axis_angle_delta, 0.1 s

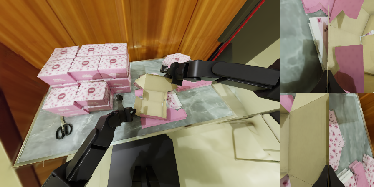R 546 -120 154, 52 42 -75, 85 -15 51, 1. L 379 59 48, 49 -59 -64, -13 -78 61, 1. Base. Camera 220 25 518, 50 0 -86, 0 -100 0

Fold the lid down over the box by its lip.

right position: -2.5 0.6 1.4; rotation: -0.17 -0.99 0.02 6.4; gripper: 0.0
left position: 0.0 0.1 0.0; rotation: 0.34 0.82 0.46 0.1; gripper: 0.0
base: 0.0 0.0 0.0
